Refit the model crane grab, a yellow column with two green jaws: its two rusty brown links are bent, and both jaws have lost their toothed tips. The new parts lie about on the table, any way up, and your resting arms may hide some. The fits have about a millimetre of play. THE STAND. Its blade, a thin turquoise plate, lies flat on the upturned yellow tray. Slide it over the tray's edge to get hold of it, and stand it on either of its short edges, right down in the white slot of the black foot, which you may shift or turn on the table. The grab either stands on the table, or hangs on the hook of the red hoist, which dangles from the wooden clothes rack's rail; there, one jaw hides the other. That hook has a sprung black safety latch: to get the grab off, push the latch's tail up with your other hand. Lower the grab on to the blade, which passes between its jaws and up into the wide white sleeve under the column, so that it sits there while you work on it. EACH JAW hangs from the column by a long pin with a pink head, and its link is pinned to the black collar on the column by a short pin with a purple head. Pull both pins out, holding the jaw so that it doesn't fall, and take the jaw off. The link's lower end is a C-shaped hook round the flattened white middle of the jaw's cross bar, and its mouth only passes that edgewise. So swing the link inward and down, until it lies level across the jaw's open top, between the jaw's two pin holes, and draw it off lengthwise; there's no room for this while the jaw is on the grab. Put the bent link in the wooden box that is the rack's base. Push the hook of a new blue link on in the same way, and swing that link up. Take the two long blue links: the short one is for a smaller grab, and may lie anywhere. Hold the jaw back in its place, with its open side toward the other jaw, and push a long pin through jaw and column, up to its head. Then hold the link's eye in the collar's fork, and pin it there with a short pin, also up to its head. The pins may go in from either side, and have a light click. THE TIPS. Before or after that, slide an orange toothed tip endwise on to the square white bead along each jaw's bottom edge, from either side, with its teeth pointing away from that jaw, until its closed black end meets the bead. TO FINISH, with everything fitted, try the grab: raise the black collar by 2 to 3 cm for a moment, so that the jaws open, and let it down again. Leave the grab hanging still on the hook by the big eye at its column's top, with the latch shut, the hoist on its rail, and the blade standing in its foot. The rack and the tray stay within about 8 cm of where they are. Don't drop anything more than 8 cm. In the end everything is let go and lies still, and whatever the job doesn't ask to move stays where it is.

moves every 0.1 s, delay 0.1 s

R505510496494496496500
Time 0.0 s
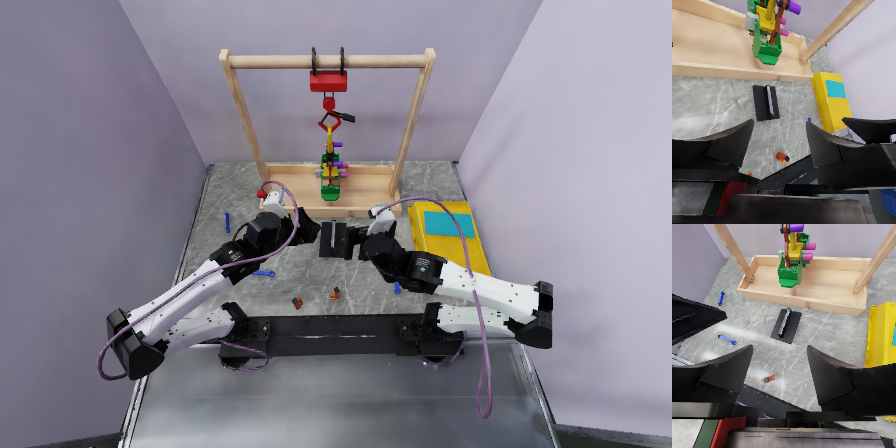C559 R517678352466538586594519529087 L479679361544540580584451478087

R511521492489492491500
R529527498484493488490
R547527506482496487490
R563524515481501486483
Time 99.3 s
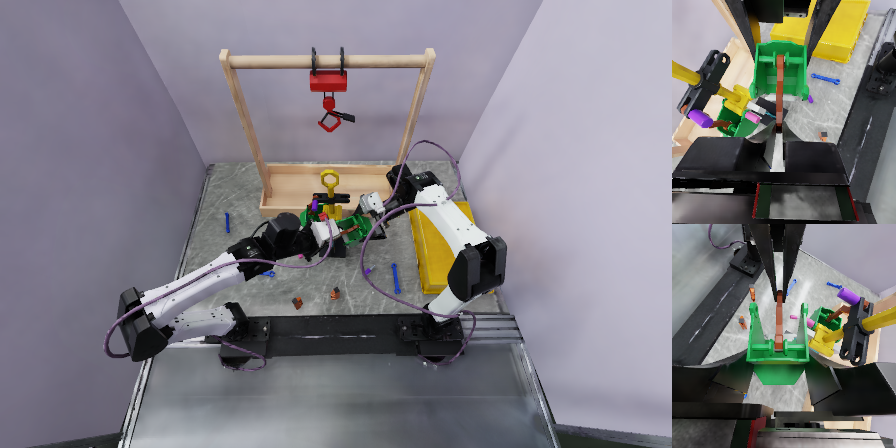C559 R515681358413542474462477590070 L497682350578544545540520411010

L497494499496497513492
L499491499497497511492
L499494500499498508492
L498497500500498505492
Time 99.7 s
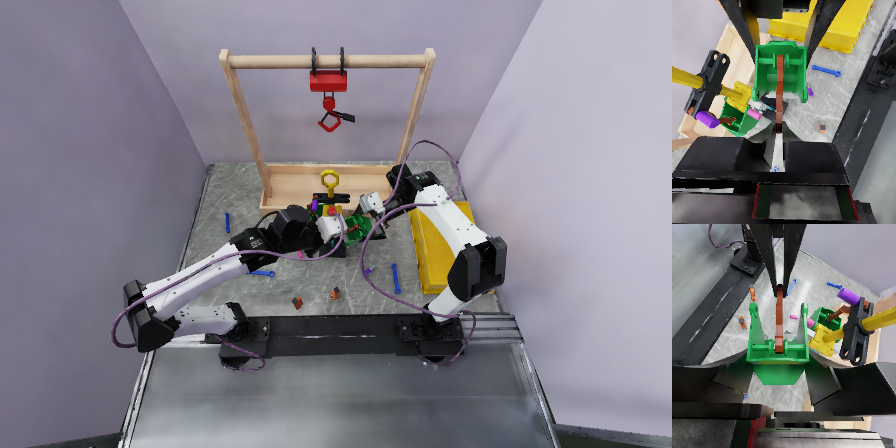C559 R515681358413542474462477590070 L497679349570556544539521410010

L497500500
L497500500
L495500499500499502492
L492500497499499503492
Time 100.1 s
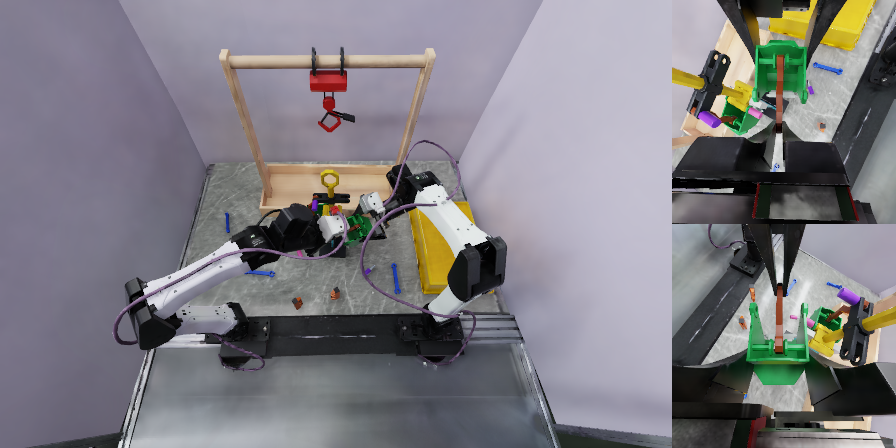C559 R515681358413542474462477590070 L497679349569557544539522411010

L488501496499499503492
L485501495499499503492
L485501494
L485502493
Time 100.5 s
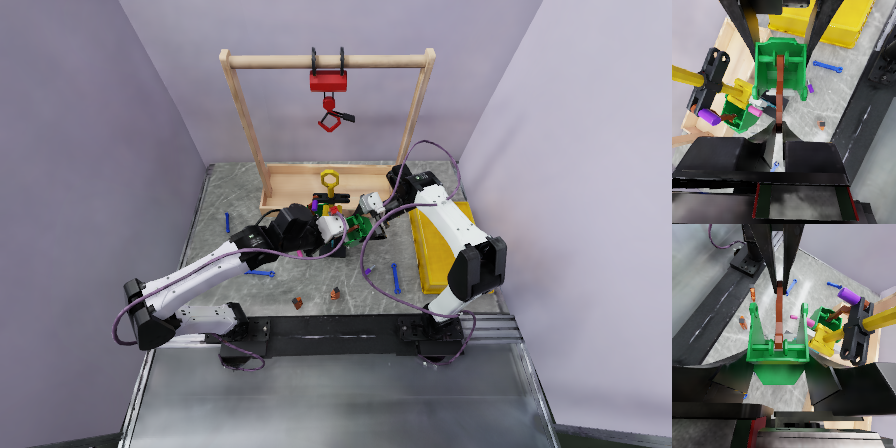C559 R515681358413542474462477590070 L496678348568558544539521411010

L485502494
L485504495
L484506495
L486510496
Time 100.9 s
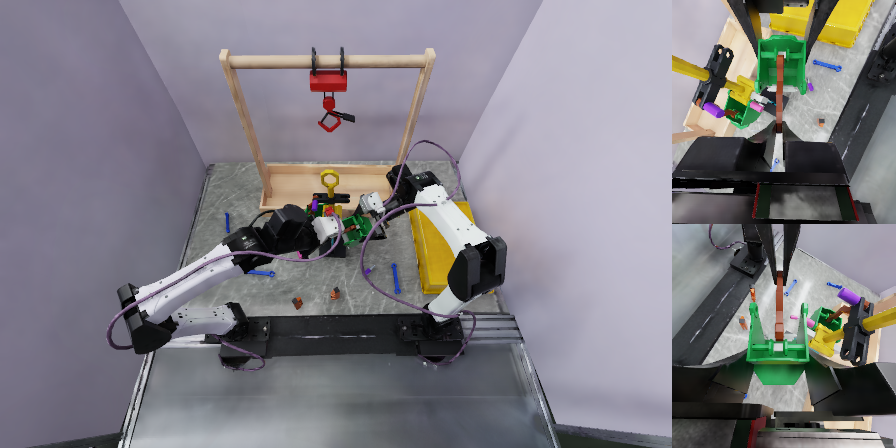C559 R515681358413542474462477590070 L494676347569557545540522411010

L488514496499500504492
L491515496498501505492
L492516496498501505492
L493515496498501505492
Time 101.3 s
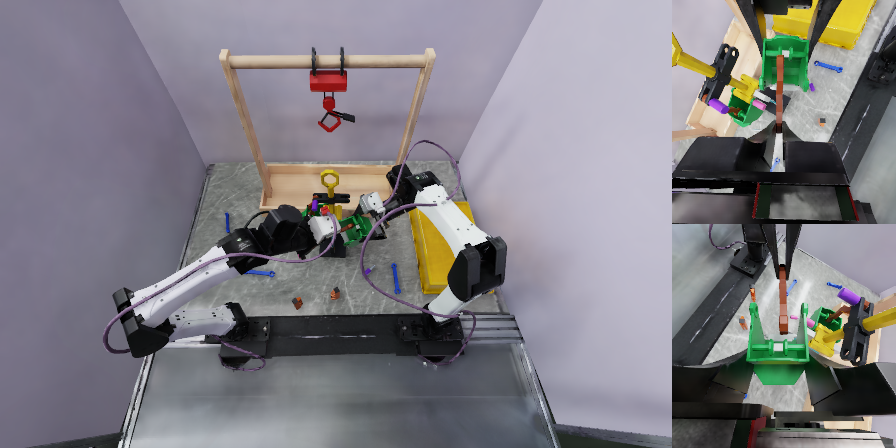C559 R515681358413542474462477590070 L492675347569556546541522412010

L493515497498501504492
L493513497498501504492
L495509498499501503492
L498502498
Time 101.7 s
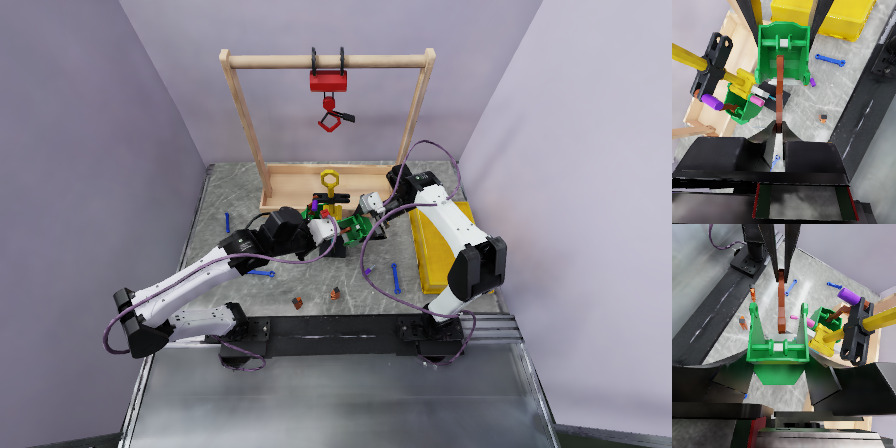C559 R515681358413542474462477590070 L491679347567559545540523411010

L501500498
L501499498
L501500499
L501500499
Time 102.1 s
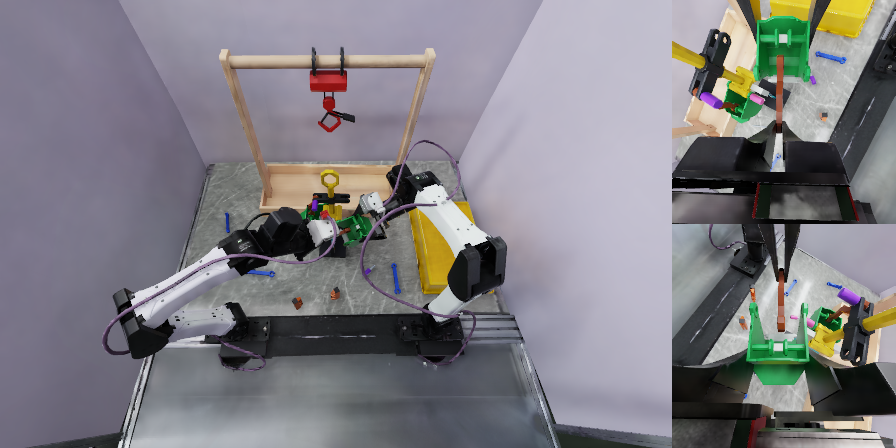C559 R515681358413542474462477590070 L490679347567559545539523411010

hold
hold
hold
L492506490498503501492
L483511481496507502492
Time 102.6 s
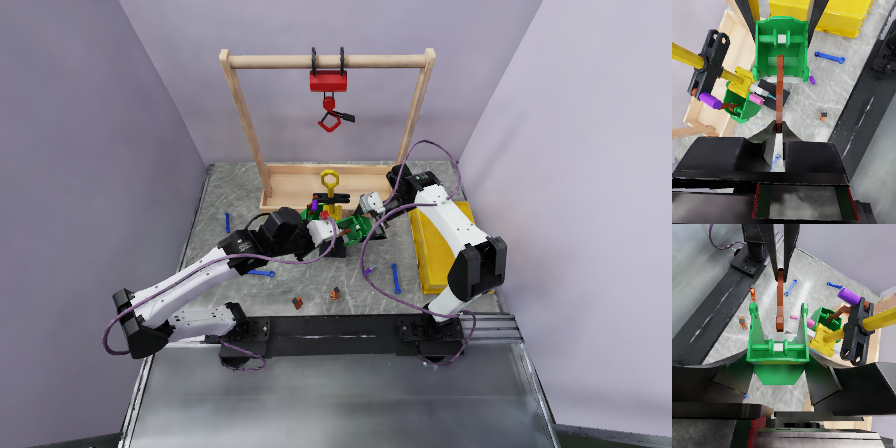C559 R515681358413542474462477590070 L490679346567560544539523411010

L466513470495511502492
L454510464495514502492
L446500474499513501492
L444493483503513502492
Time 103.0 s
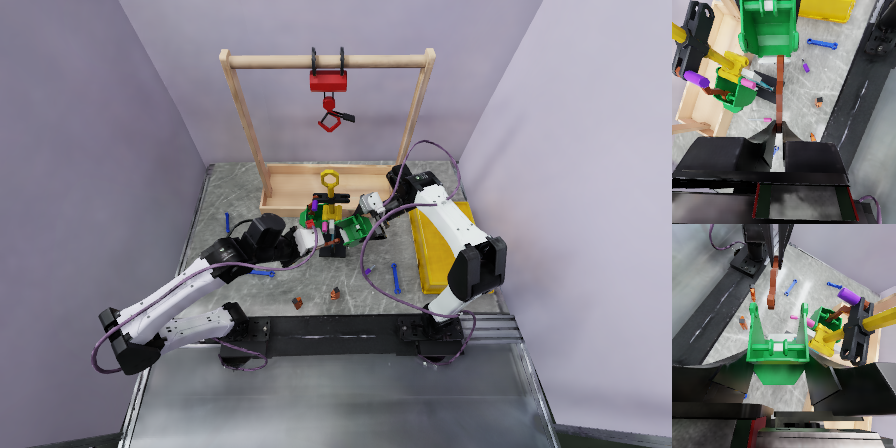C559 R515681358413542474462477590070 L480681340570560538533521408010

L441505505504506506492
L439519518503502510492
L447522535500501512492
L456523545497502513492
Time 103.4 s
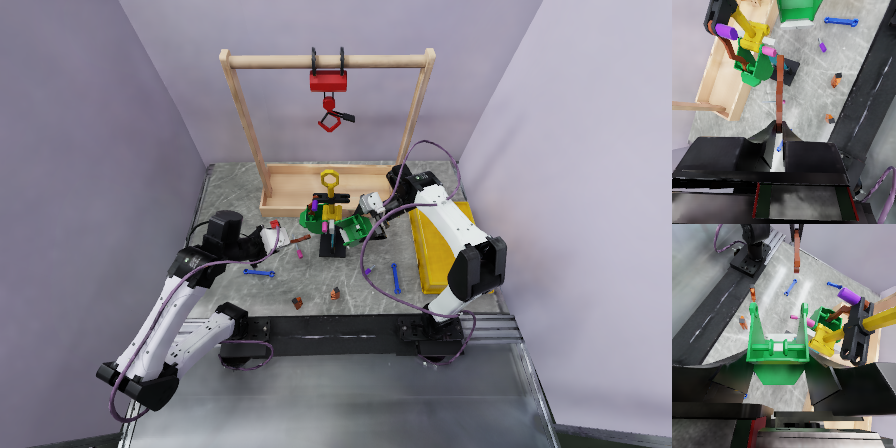C559 R515681358413542474462477590070 L458680344565560546537528411010

L470520555493506513492
L477509563494507511492
L481497570497507510492
L482493572499506509492
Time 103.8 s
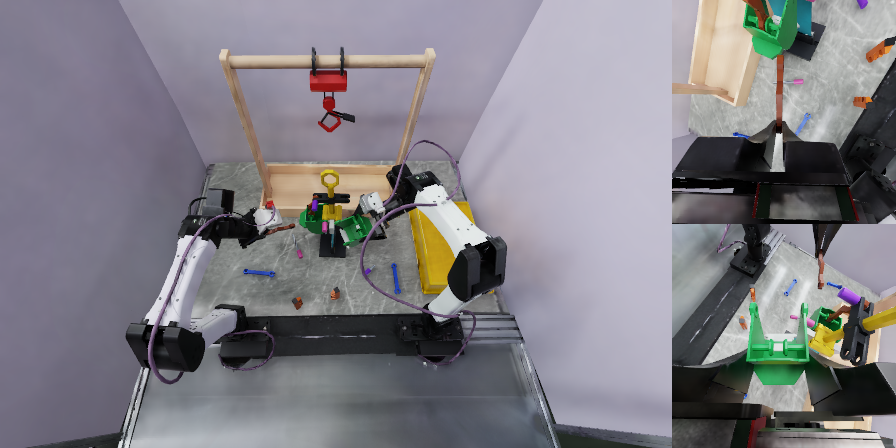C559 R515681358413542474462477590070 L446689362555574540534524409010

L483492575499504509492
L481496576498502510492
L486501574498499510492
L492505571498498509492
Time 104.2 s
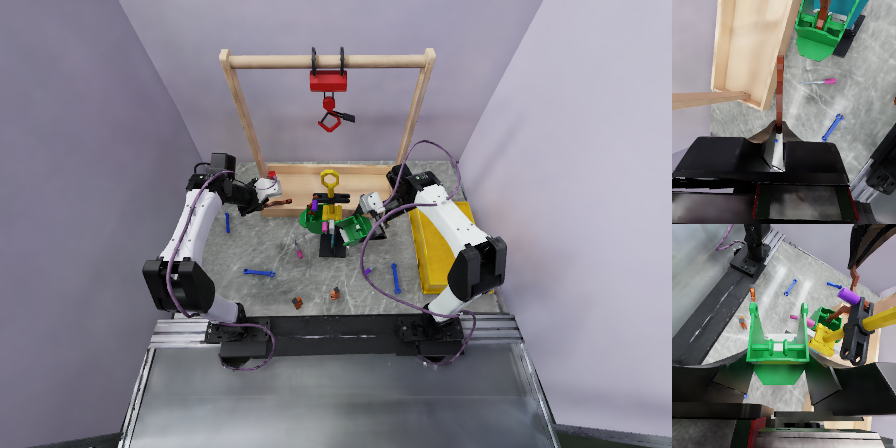C559 R515681358413542474462477590070 L442687387551577538529526408010

L506511562499498508492
L517514558499498506492
L536522547499498505492
L549525543500497503492
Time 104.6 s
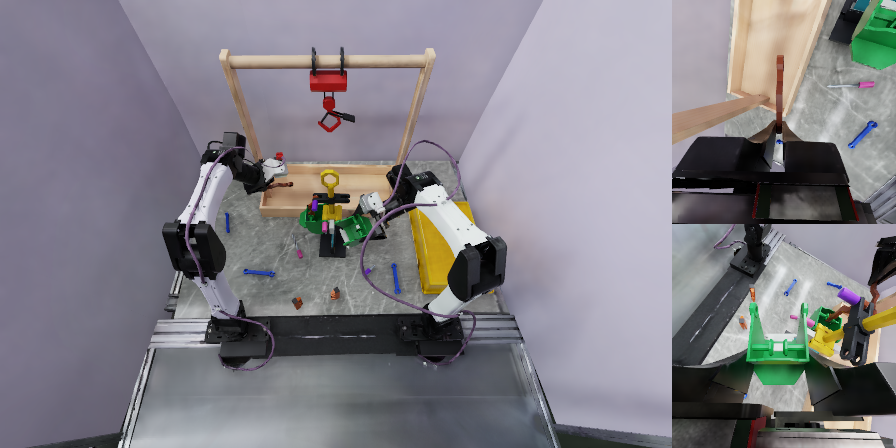C559 R515681358413542474462477590070 L443691407545581538527528408010

L558531534499496502492
L563534531499496501492
L567534531501496500492
L569534533502497499492
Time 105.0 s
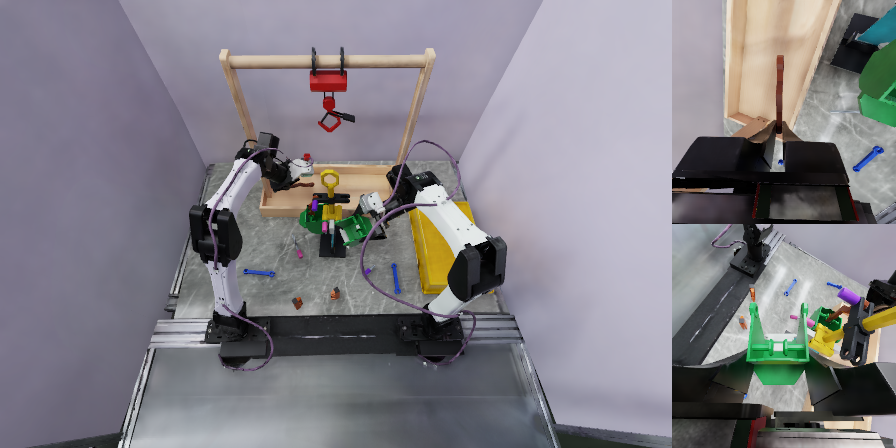C559 R515681358413542474462477590070 L462701415544583535524526407010

L561533532503497498492
L552532530504497498492
L531534521503496499492
L517535515502496500492
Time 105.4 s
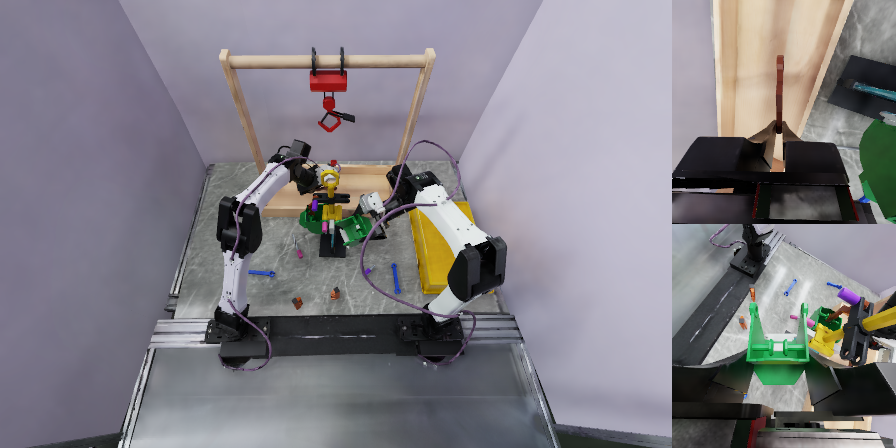C559 R515681358413542474462477590070 L482714421546583533521526406010

L505536511501496500492
L500541506499496501492
L499542503498497501492
L499539502498497501492
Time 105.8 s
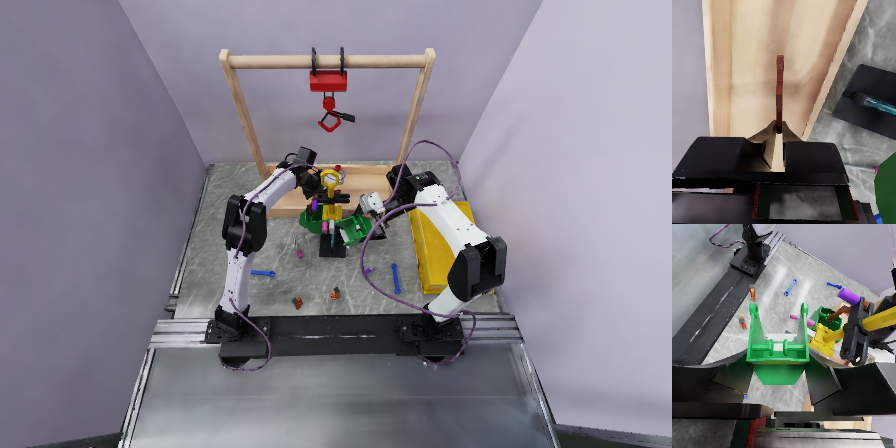C559 R515681358413542474462477590070 L485722423546582535522527406010

L499527503499497501492
L500516504500497501492
L500510505500497501492
L500509503500497501492
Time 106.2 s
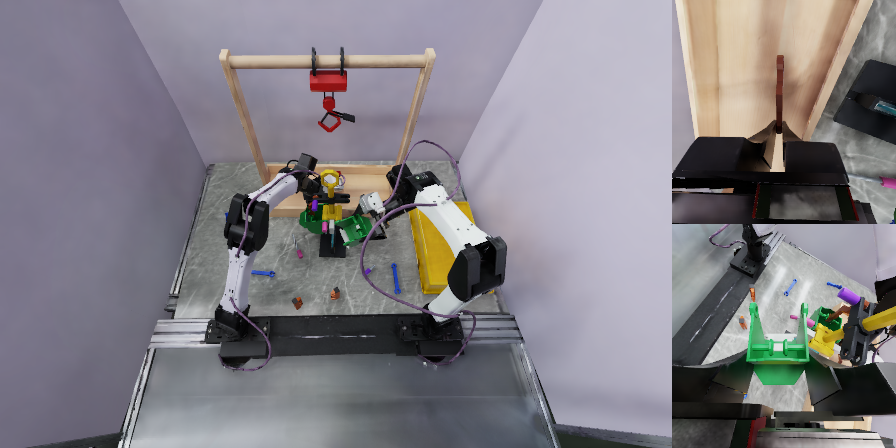C559 R515681358413542474462477590070 L485728423546582534522526406010

L499510502499497501492
L499510501498497501492
L499510500498498501492
L499508499
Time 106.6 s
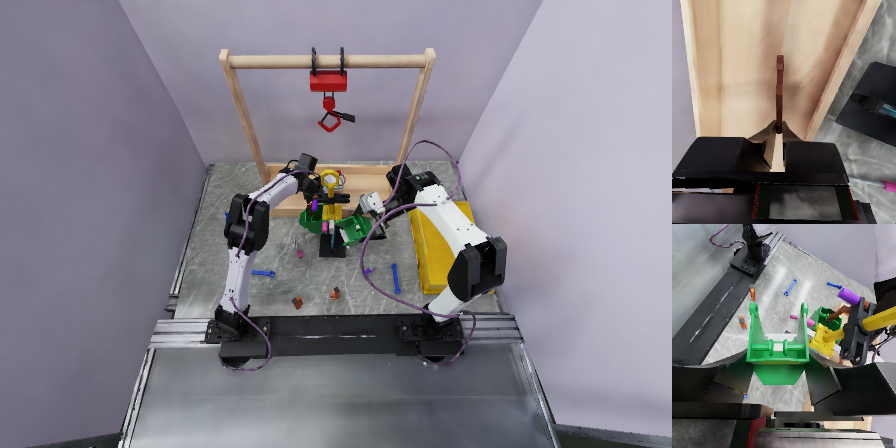C559 R515681358413542474462477590070 L484729424545582535524527407010

L500503500
L500498501
L501497501
L501497501
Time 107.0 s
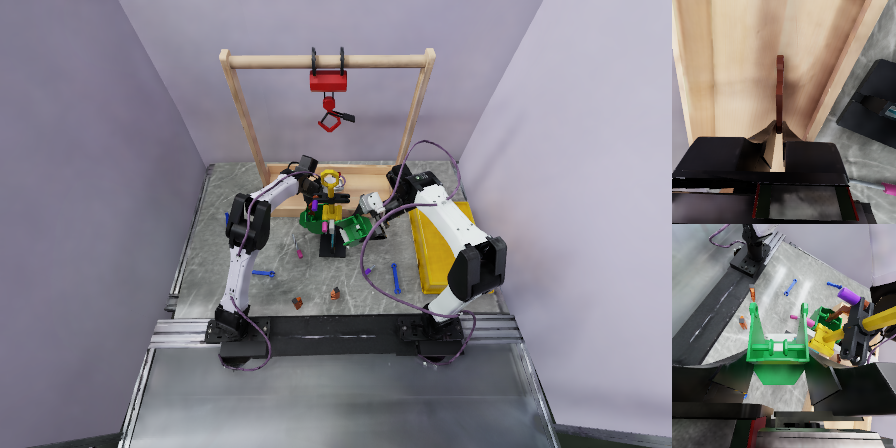C559 R515681358413542474462477590070 L484731424544583534525526407010

L501497501
L500497501
L500497501
L501497501
L501497500
L501497500
L501497501
L501497501
L501497501
L500497501
L501497500
hold
hold
L500498500500500500522
L500499500500500500522
L500499500500500500519
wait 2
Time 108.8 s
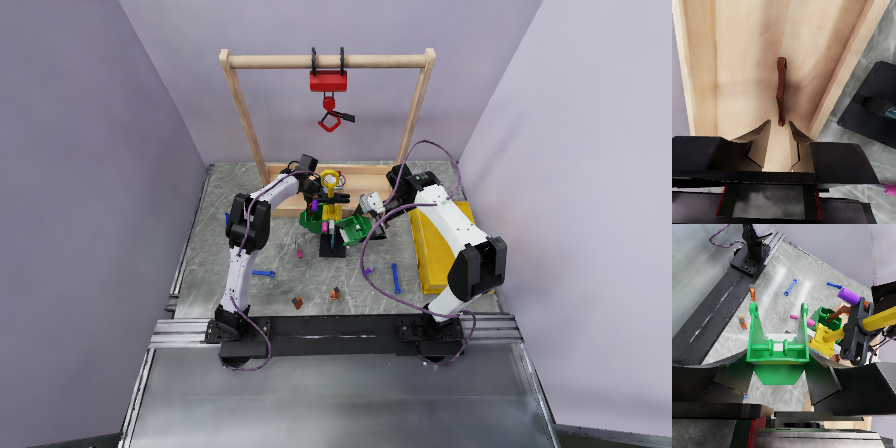C559 R515681358413542474462477590070 L484731424544583535525526407030

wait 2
L498502495498500501500
L497504492496500502500
L495496489495500502500
L494487488494499502500
L496468493496497500500
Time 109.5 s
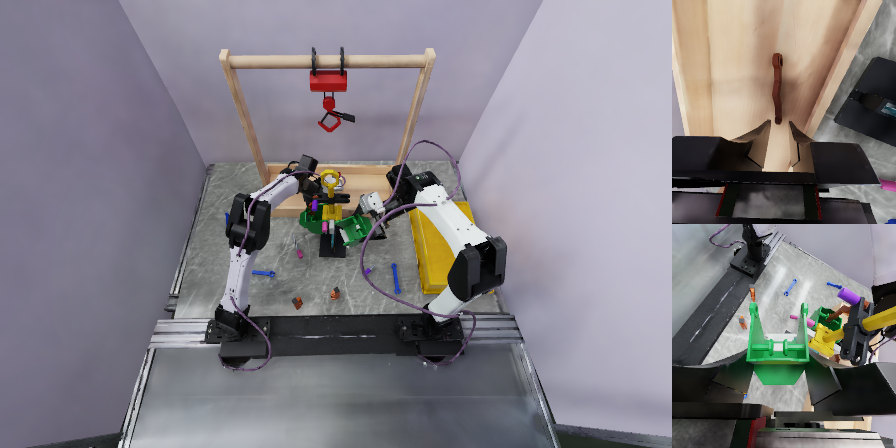C559 R515681358413542474462477590070 L484731423543584533525524406030

L498451498499495499500
L491447497498487497500
L483450492495480495500
L467463480489470495500
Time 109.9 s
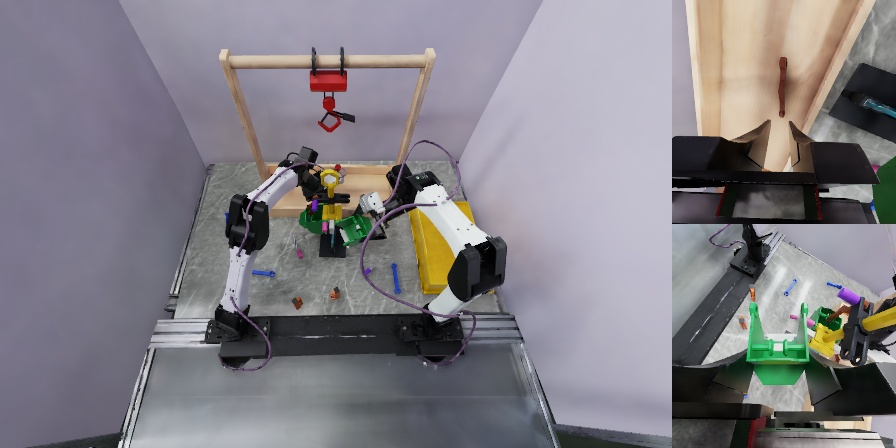C559 R515681358413542474462477590070 L483722422542585532529521407030

L453475474485463494500
L444486467482457494500
L440496459480454495500
L444501455479453495500
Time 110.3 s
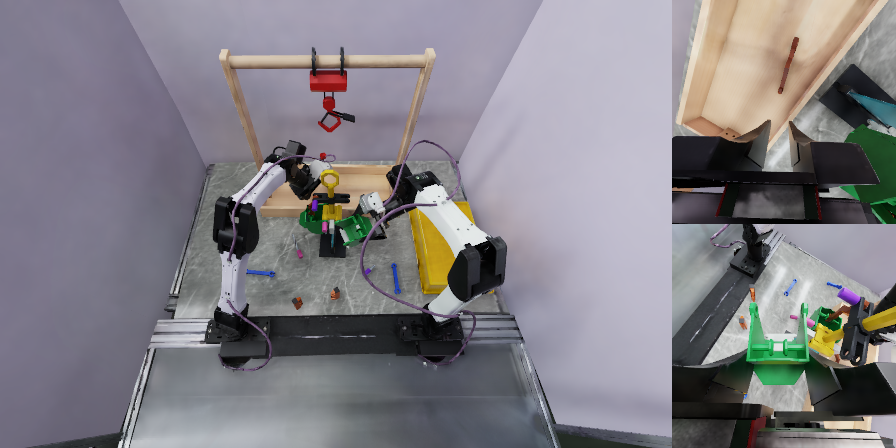C559 R515681358413542474462477590070 L472714416537586534558507419030

L450502454481453495500
L455503453482453495505
L457503452483452495505
L460505452484452495506
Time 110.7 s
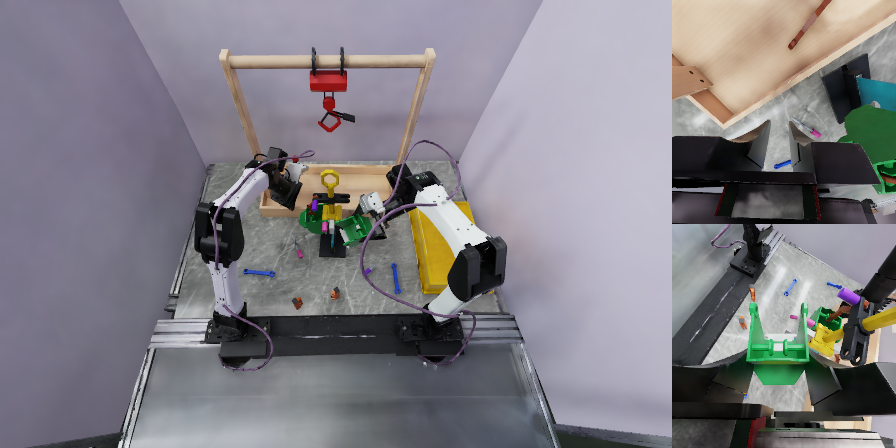C559 R515681358413542474462477590070 L458715402527591531586491450032

L463507451485451496500
L464509451485451496500
L466510453485451497500
L466511455485451497500
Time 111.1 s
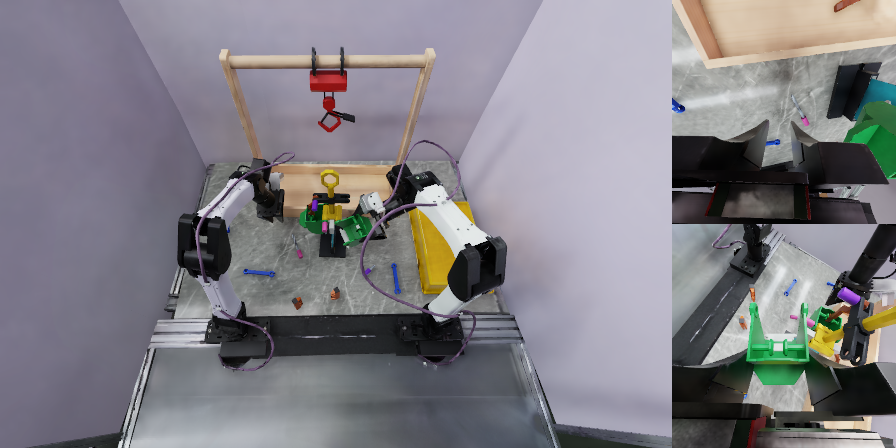C559 R515681358413542474462477590070 L447716388519594527598482494036

L466513455485451498500
L467515454485451498500
L468516454485451498500
L469517455486451499505
